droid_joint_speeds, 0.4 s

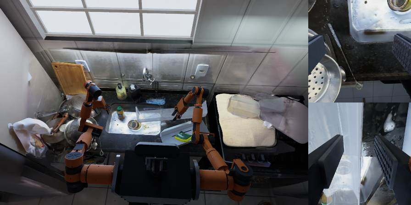R joints 151 -103 -75 -56 1 121 87, 518 -117 210, -11 34 -93, -99 -15 6, 37. L joints -134 -80 109 -112 -40 146 -41, 464 394 328, 1 -2 -100, -2 -100 2, 72. Camera -169 -3 1473, 54 3 -84, 5 -100 0

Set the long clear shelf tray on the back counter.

[-0.05, -0.01, -0.02, 0.04, 0.01, -0.08, 0.01, 0.47, 0.00, 0.00, 0.00, 0.00, 0.00, 0.00, 0.00, 0.01]
